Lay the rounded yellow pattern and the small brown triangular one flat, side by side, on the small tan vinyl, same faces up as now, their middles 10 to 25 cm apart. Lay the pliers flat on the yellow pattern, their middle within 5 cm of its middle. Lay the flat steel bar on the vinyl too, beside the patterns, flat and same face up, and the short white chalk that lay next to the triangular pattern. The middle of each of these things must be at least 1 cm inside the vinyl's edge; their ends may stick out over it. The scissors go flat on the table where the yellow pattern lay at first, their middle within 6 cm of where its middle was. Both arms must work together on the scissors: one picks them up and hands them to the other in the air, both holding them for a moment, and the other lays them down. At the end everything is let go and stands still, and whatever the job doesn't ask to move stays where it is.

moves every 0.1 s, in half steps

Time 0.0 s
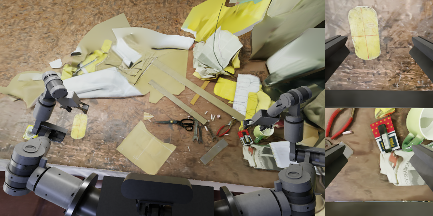C565 R626774348501600501600499490075e656738304 L386772371500600500600501490074e355741335

L502500504e498498502
L512500515504504502500e493490507
L521498528506508501500e483478512
L528500537508512501500e476468518
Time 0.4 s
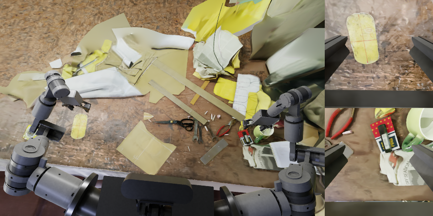C565 R626774348501600501600499490075e656738304 L389772375499600504599501486074e353738337

L534504543510514503500e470460519
L536510543508516503500e466450523
L536518539506516503500e462442522
L533530533504514504500e458436520
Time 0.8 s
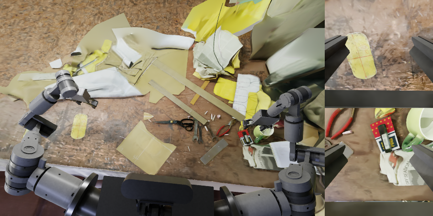C565 R626774348501600501600499490075e656738304 L397775383498600509597504475074e345727341

L525540526502510502500e457434516
L510552519500506502500e455430512
L495560511496502500500e456430506
L480568504494498501500e458432502
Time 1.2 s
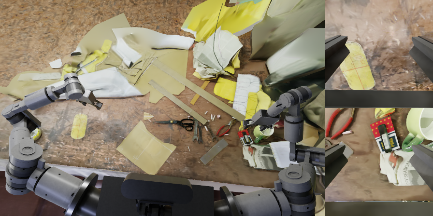C565 R626774348501600501600499490075e656738304 L399787385498600508596504471074e336713344

L466570499494494501500e460434498
L453572496494490499500e461438494
L441566496494486499500e465442491
L433562494494484499500e469448489
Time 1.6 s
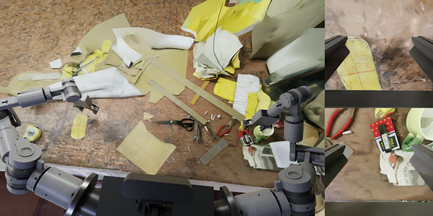C565 R626774348501600501600499490075e656738304 L389802384499600502598501479074e328700342

L435552496496482498500e473456489
L437546496498482500500e477464488
L445534497500486500500e481470490
L458524498500490500500e485478491
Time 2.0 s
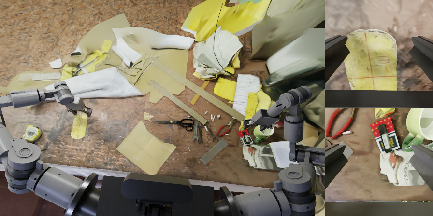C565 R626774348501600501600499490075e656738304 L378810382500600500600500490074e324693340

L474514501500494500500e491488495
L490506503e498496498
L496502502
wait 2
L498502502
L498502502
hold
L498502500
L498504500
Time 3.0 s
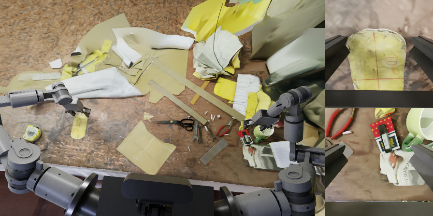C565 R626774348501600501600499490075e656738304 L375811382500600500600500493074e323691339

L498506498
L498504498500502500500
L498502498
L498504498
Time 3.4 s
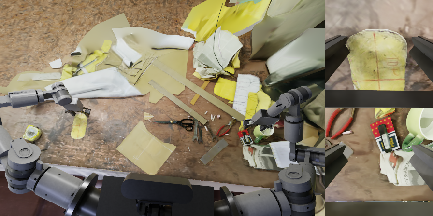C565 R626774348501600501600499490075e656738304 L375812382500600500600500493074e323691339

L496504498500502500500
hold
L500504500
L500506500
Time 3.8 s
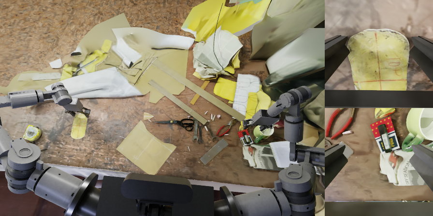C565 R626774348501600501600499490075e656738304 L374813382500600500600500492074e323691339

L498504500
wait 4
L500502500
L500504502500498500500
hold
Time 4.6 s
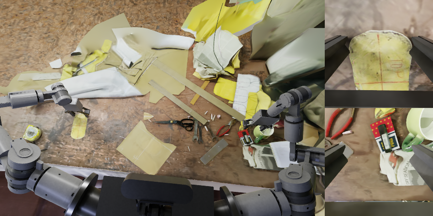C565 R626774348501600501600499490075e656738304 L374813382500600500600500492074e323692339

L500504500
L500504500
L500504500
hold
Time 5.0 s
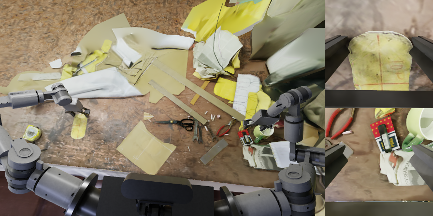C565 R626774348501600501600499490075e656738304 L374814382500600500600500493074e323692339

L502504500
L500504500
L500504500
L500504500
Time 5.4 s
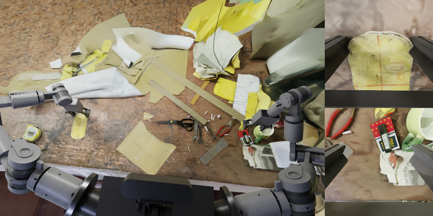C565 R626774348501600501600499490075e656738304 L374815382500600500600500493074e323692339

L500504500
L500504500
L500504500
hold
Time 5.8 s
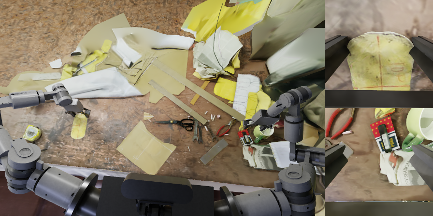C565 R626774348501600501600499490075e656738304 L374815383500600500600500493074e323693339

L500504500
L500500500
L500500500
L500500500
L500496500
L500496498
hold
L500500500500500500494
L500502500500500500494
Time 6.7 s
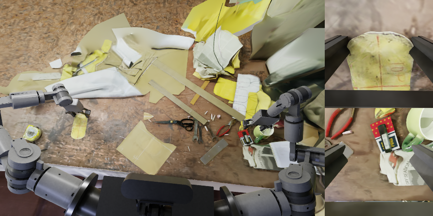C565 R626774348501600501600499490075e656738304 L374815382500600500600500492072e323693339

L500502500500500500488
L500500500500500500488
L500498500500500500488
L498496500500500500488
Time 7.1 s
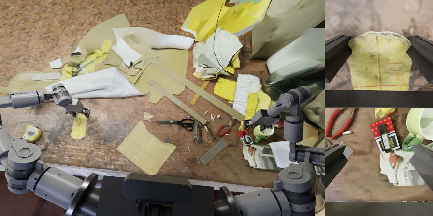C565 R626774348501600501600499490075e656738304 L374815382500600500600500492068e323692339

L498496500500500500494
L500498500500500500494
L500498500500500500494
L500498500500500500504
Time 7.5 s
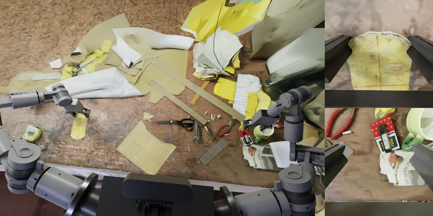C565 R626774348501600501600499490075e656738304 L374815382500600500600500492068e323692339

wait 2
L500498500500500500507
L500494500
L500482500
L500472500
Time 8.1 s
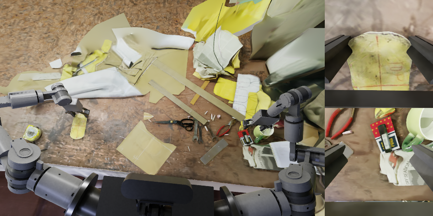C565 R626774348501600501600499490075e656738304 L374812382500600500600500492068e323691339

L525442492500510500500
L551418483500518500500
L559410482500520500500
L561406482500522500500
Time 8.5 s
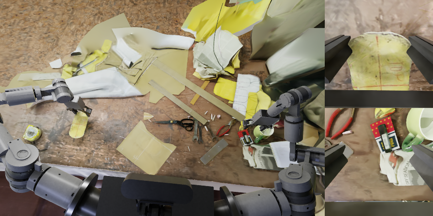C565 R626774348501600501600499490075e656738304 L382798379499600499598500482068e323687340

L563408482502524500500
L561408482502522500500
L535448489500512500500
L510488499
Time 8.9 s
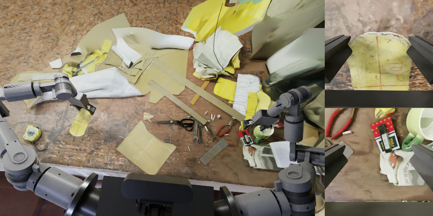C565 R626774348501600501600499490075e656738304 L393781375500600501595500468068e326684344

hold
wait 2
L504502502e502502502
L515506509502504502500e515512513
L534514517502510502500e533526525
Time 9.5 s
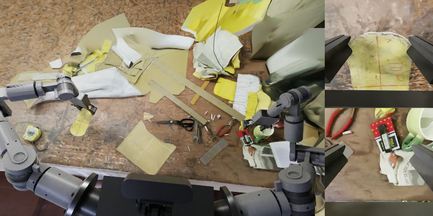C565 R626774348501600501600499490075e656738304 L395782377499600501594501466068e329686346

L554524521502514502500e550540535
L575530523504516504500e568554542
L590536519506518503500e582564542
L608540514504518502500e596574539
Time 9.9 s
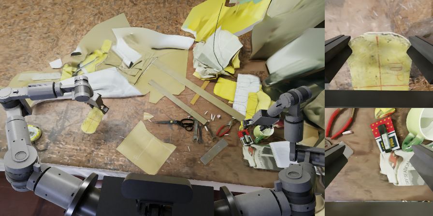C565 R626774348501600501600499490075e656738304 L412789382497600505589505455068e344698354

L623544504504518502500e612584531
L638546491504518500500e623590520
L640546476502516500500e629592506
L647546458500514498500e634594491
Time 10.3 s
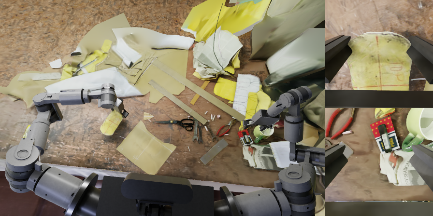C565 R626774348501600501600499490075e656738304 L441798379497600508583506445068e370716357

L645542442500514498500e636590473
L642538426498512498500e635586459
L634532415496510498500e630576447
L624526408494508499500e623566438
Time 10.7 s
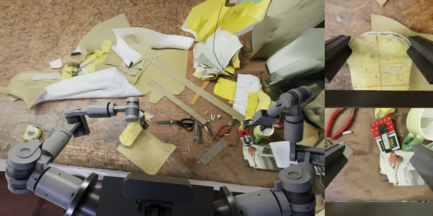C565 R626774348501600501600499490075e656738304 L469806364499600506579504438068e398733349

L606518407494506499500e606554433
L592512409494504499500e594544433
L576508416494504499500e578532436
L559504428494504499500e563524446
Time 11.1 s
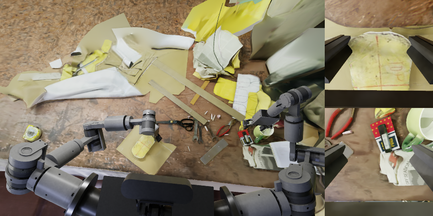C565 R626774348501600501600499490075e656738304 L488808346500600502577501436068e416742336

L541502446e546514459
L523500468e528508475
L509500487e513502491
hold
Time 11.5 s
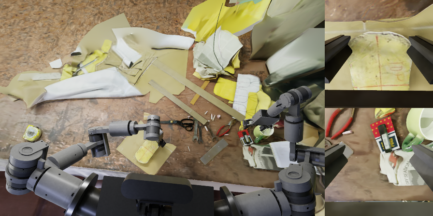C565 R626774348501600501600499490075e656738304 L492808340500600501576500435068e422744331

hold
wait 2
L500508500
L500516500
L500518500
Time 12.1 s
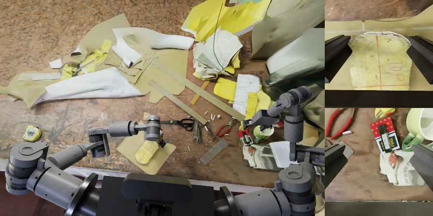C565 R626774348501600501600499490075e656738304 L492810340500600500576500435068e421744330

L500518500e492488521
L500512500e493482527
L499504506
L500502502500500500514
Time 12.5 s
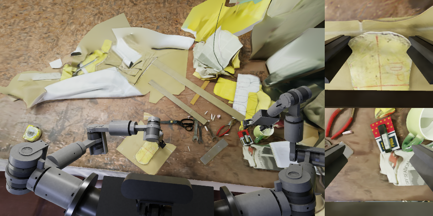C565 R626774348501600501600499490075e656738304 L492813340500600500576500435069e420743333

L500502500500500500506
L500500500500500500505e498486518
Le498482522
L500486504
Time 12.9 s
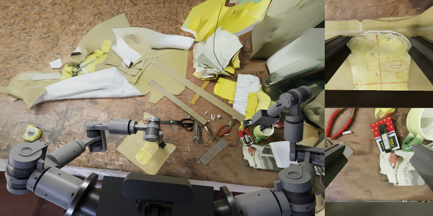C565 R626774348501600501600499490075e656738304 L492813340500600500576500435072e419741336

L500476500
L466460519496484500500
L431448539492468501500e446484541
L420444546492464501495e436484542
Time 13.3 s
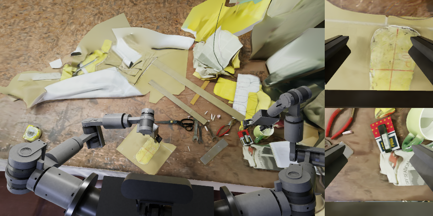C565 R626774348501600501600499490075e656738304 L483803345500600497585498448072e413739340

L420444546494464501495
L422444544494464501495
L420444544492464501494
L422442544492464501494
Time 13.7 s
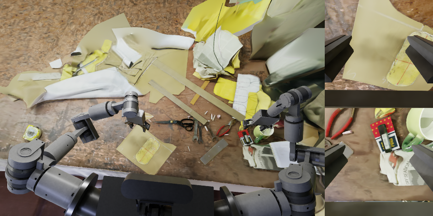C565 R626774348501600501600499490075e656738304 L466791354502600491597496474064e400737346

L424444544494464501494
L422442546494464499494
L422442546494464499494
L422442546494462501494
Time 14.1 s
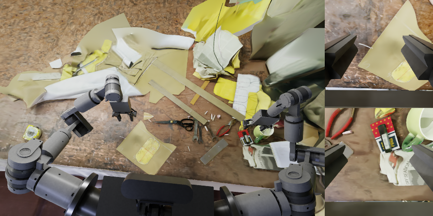C565 R626774348501600501600499490075e656738304 L449779364505599487600495503055e389734350

L422440544494462501494
L424442544494464499494
L424440546492464499494
L458464526496480500495
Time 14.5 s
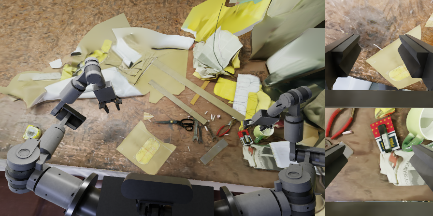C565 R626774348501600501600499490075e656738304 L434769372509598484596496527048e380729353

L493488507
L502498500
L502496500
L504496500
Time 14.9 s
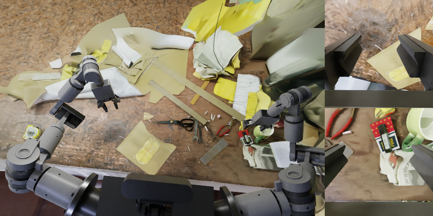C565 R626774348501600501600499490075e656738304 L432767374509598484595496530046e379728354

hold
hold
hold
R494508499500504500500e494508499
R473532495500512500500e475526490
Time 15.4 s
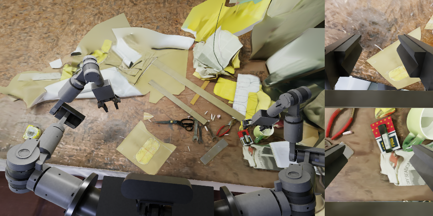C565 R625776348501600501599499488075e654740303 L433767373509598484595496530046e379728354

R446562485498524498500e450550481
R423586475498534498500e427568469
R406596463498538500500e411578452
R395598450498544500500e398578440
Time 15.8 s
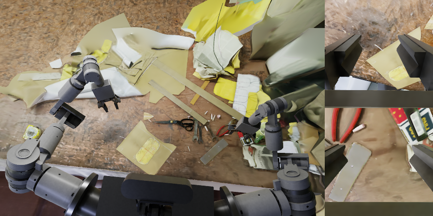C565 R611791344502600500594498465075e642751298 L433767373509598484595496530046e379728354

R388590441500548500500e389572428
R385578435500548502500e388562420
R391562436500544502500e394548420
R406542443500538502500e407532431
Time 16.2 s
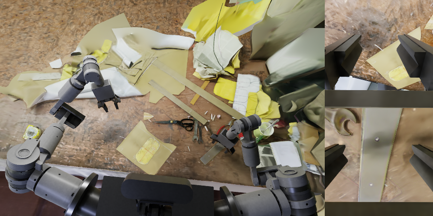C565 R586809329501600500573499431075e617765281 L433767373509598484595496530046e379728354

R433526454500530502500e432520444
R461514472500516502500e460510464
R483506488e485504485
R496502496
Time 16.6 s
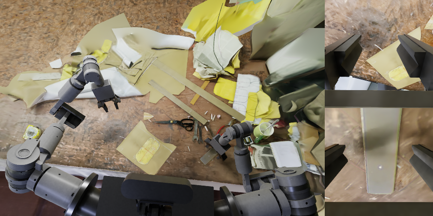C565 R578812324500600500565500424075e609768273 L433767373509598484595496530046e379728354

hold
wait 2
R502502500498500500490
R502504500500500500490
R502504500500500500488
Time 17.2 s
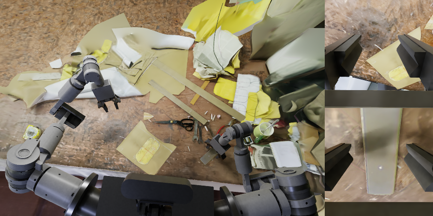C565 R578812324500600500565500424064e609768273 L433767373509598484595496530046e379728354

R502504500
R502504500
R500504498
R502504498
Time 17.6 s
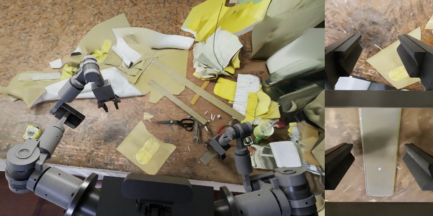C565 R578813324500600500565500424061e609768273 L433767373509598484595496530046e379728354

R502504500
R500504500
R500504500e514500503
R500506500e514498503
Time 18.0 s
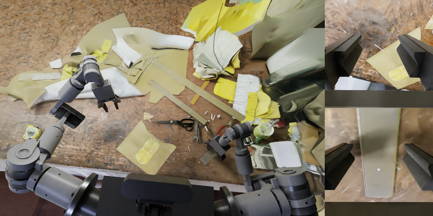C565 R579814324500600500565500424061e610768272 L433767373509598484595496530046e379728354

R502504500
R500502500
R500504500
R500504500
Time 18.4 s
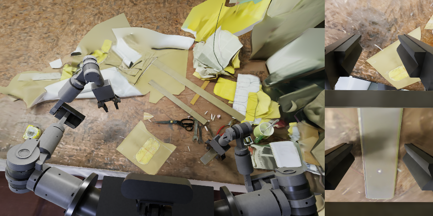C565 R578814324500600500565500424061e611768272 L433767373509598484595496530046e379728354

R500504500
hold
R500504500
R500504500
